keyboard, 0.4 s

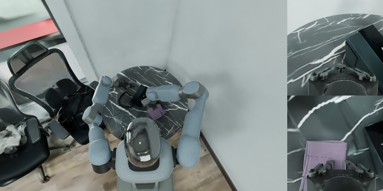R 65 1345 582, 5 100 3, -53 0 85, 29. L -105 1317 794, 73 64 23, 30 -1 -95, 0. Camera 1377, -1 88 47, 100 1 0

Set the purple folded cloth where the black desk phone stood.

R> a1 r28 w2 z14
